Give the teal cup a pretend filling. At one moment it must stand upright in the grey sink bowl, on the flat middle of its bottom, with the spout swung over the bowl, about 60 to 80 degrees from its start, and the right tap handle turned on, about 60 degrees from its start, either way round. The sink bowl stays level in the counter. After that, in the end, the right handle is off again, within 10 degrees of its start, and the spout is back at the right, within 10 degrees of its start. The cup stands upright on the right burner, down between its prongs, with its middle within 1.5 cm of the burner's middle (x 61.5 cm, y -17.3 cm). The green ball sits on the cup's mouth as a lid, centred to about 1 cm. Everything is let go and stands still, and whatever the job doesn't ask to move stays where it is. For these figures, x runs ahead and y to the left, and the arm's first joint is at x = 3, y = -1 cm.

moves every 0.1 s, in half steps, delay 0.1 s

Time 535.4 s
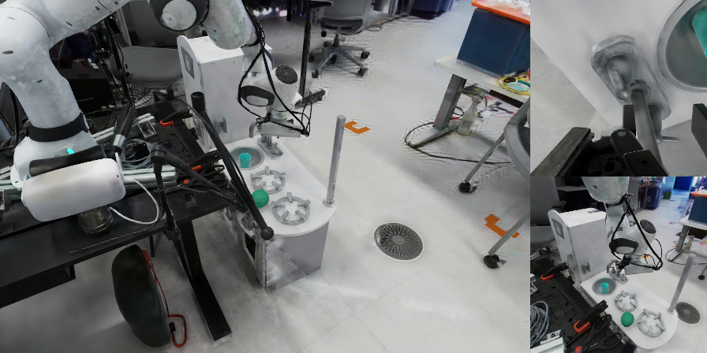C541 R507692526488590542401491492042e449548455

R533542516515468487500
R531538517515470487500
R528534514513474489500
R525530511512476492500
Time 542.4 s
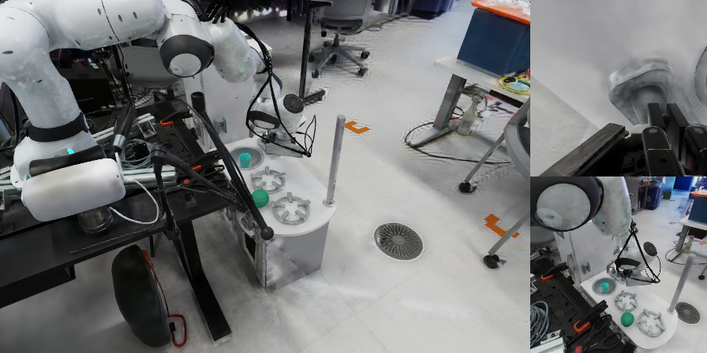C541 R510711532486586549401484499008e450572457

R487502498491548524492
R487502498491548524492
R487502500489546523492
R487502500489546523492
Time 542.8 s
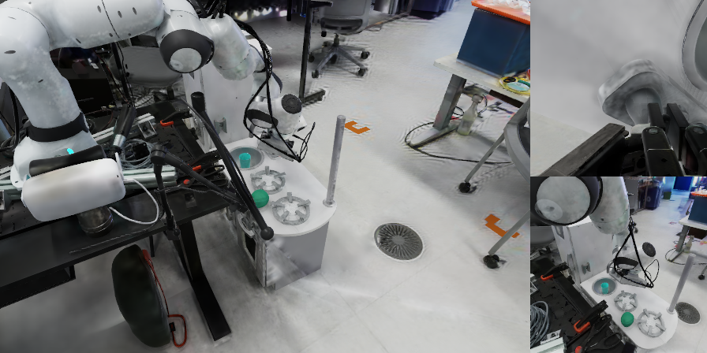C541 R508711532485586549407471522008e449571458

R485502501489546523492
R486502503491548522492
R486502503491548522492
R486502503491546522492
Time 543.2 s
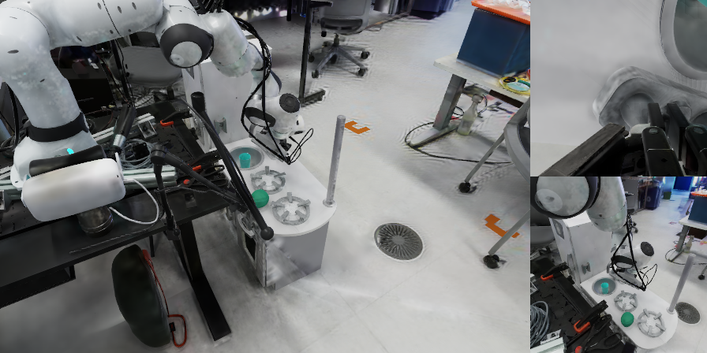C541 R507711533485586549419461543008e448569461

R489502504490544520492
R490502501492530513492
R494502500494518506492
R495502497497510503491
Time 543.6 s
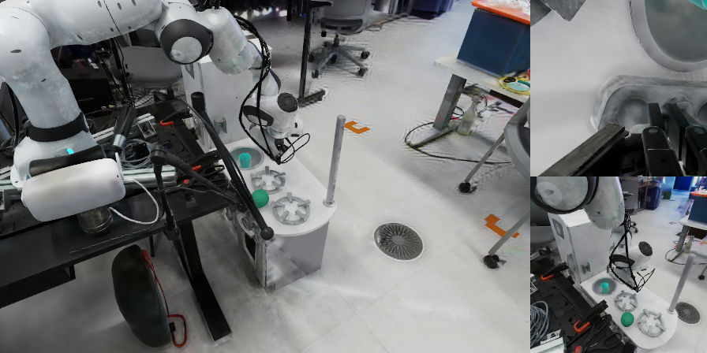C541 R506711533485586549432455558008e448568463

R495502497496508501491
R497502497497506499491
R497502497
R497502497
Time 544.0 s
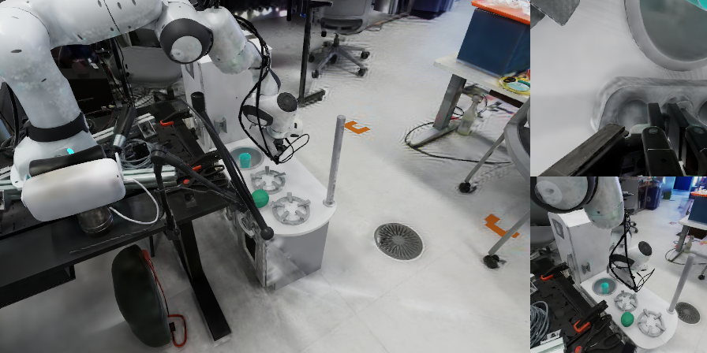C541 R505711533486586549434455560008e447568463

R497502497
R497502497
R497502497
R497502497
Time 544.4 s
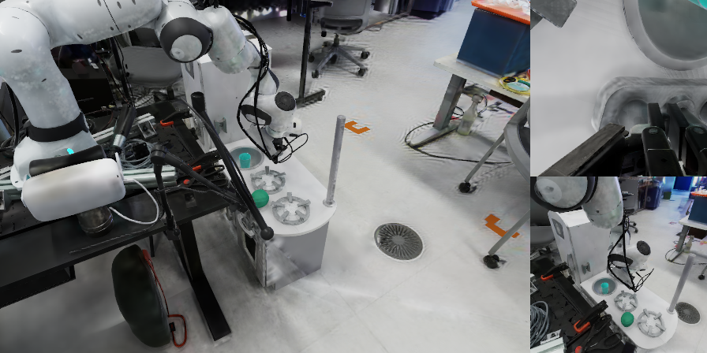C541 R505711534487586549435456562008e447568463

R497502497
R497502497
R497502497
R500502494503484495492
R504502492504472486492
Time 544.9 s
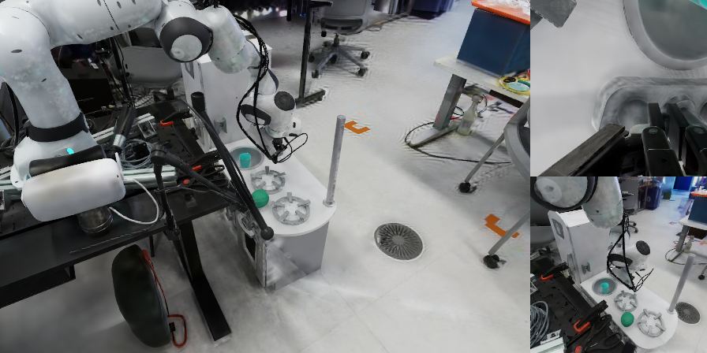C541 R505711534488587548435456562008e447567463

R508502491506460479492
R509502491507454477492
R509502491509450476492
R512502492509448476492
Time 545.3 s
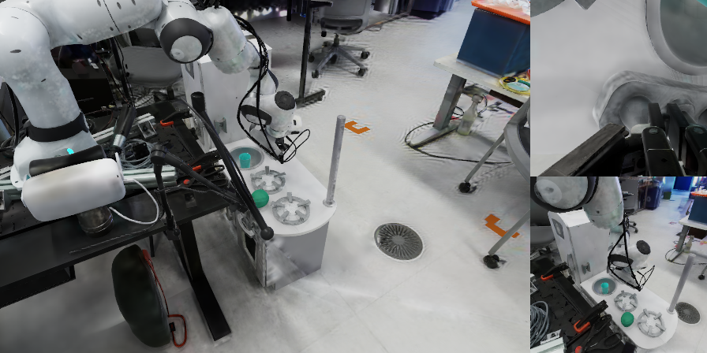C541 R506711533488587547422462550008e448568462

R512502492509448476492
R513502494509448476492
R513502496511446475492
R513502496511446475492
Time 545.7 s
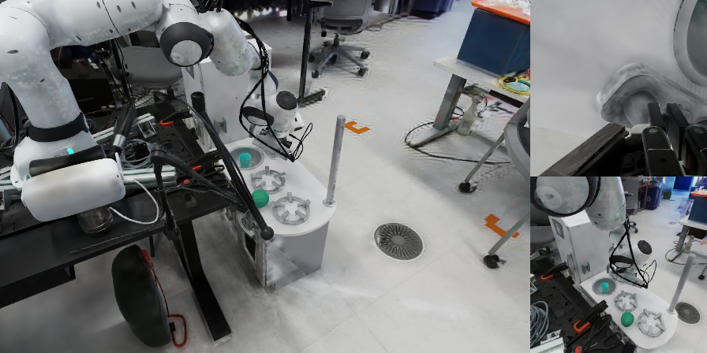C541 R508711532488588547409472530008e449569460

R514502497511446475492
R513502500511446475492
R513502500511446475492
R513502502511446475492
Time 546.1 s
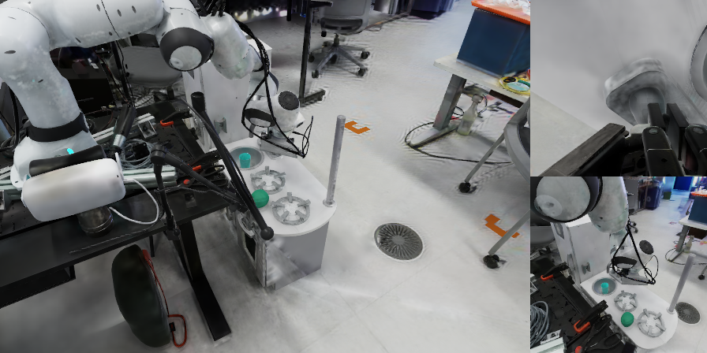C541 R509711532489588547402482509008e449570458

R511502503511446477492
R511502503511446477492
R512502504509448478492
R510502505510450480492
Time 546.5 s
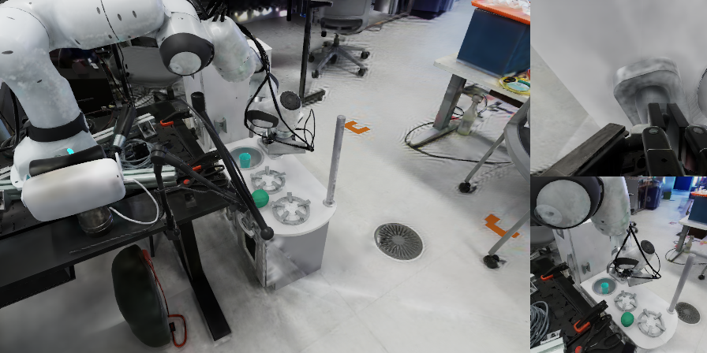C541 R511711532489588547401496485008e450571456

R508502504508464487492
R505502503506476494492
R503502503506484498492
R501502504504488501492
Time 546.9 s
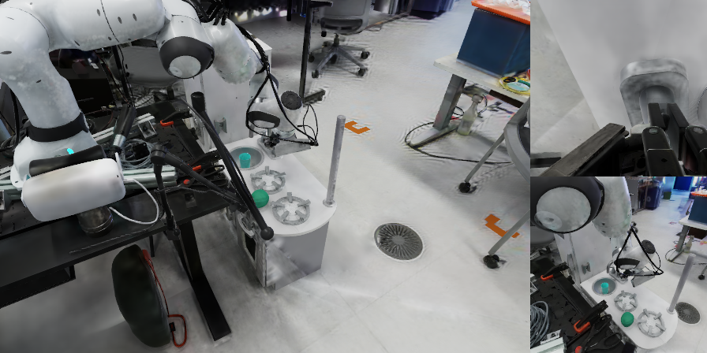C541 R512710532490588547405505469008e450572455

R501502502504488501526
R501502502505490503526
R501502502505492503526
R509502501503498501516
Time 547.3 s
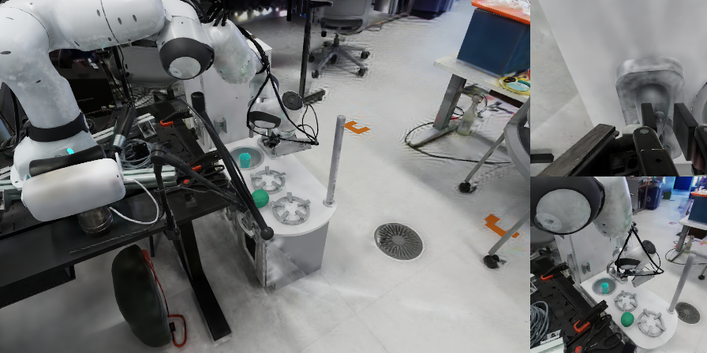C541 R511710532487587547406505465023e450573455

R511502503502500499507
R508502504
R504502505
hold
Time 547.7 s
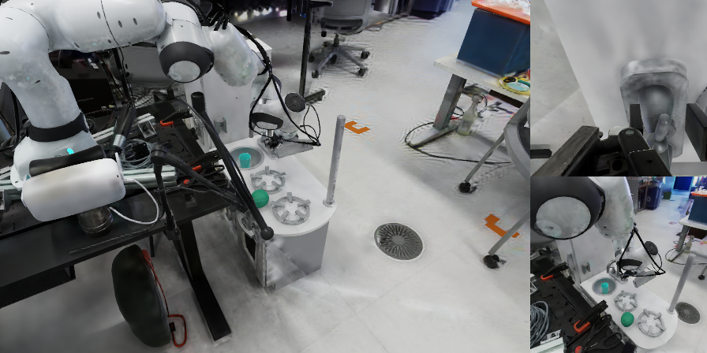C541 R512711532487587548407505464034e450574454

hold
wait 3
R501478489
R505458477
R503436470497504503500
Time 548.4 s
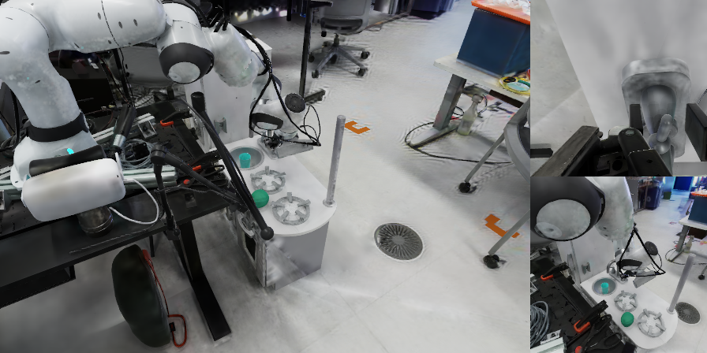C541 R513710532487586549407506465034e450574454

R496418463496510506500
R482414464492524513505
R468414468488536521505
R459418472485546524507
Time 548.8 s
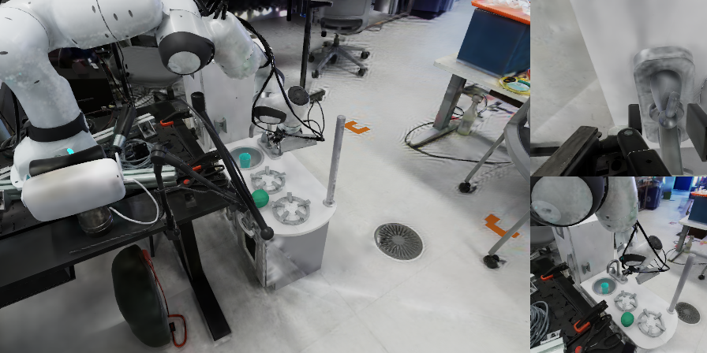C541 R515702530488587549405504469037e451567452

R457422472481550525500
R456424470479554524505
R458426470477556525500
R460426469476556523506
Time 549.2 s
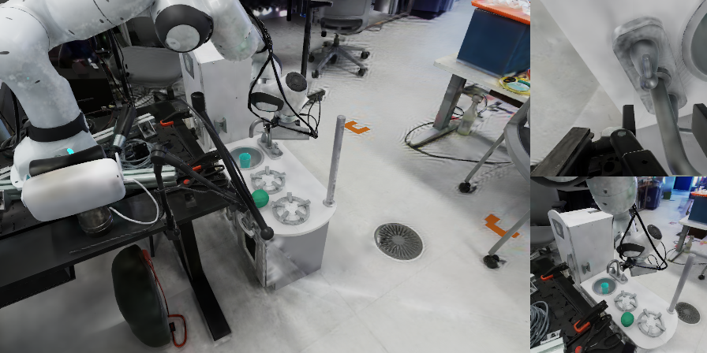C541 R512692530486587547401490490044e450555453

R461426466476556523500
R462432468476556523506
R461436473476556523500
R456444481478556522500
